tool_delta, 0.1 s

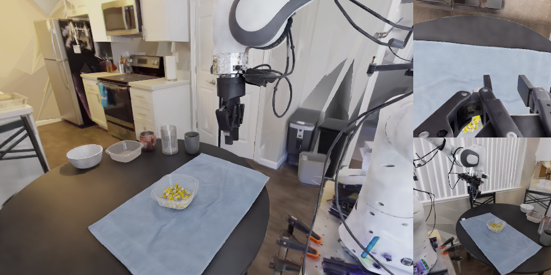R 70 235 529, 5 99 -14, -49 -10 -86, 37. Camera 568, 0 40 92, 100 0 0

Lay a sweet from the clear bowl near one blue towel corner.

R399479514503495517501
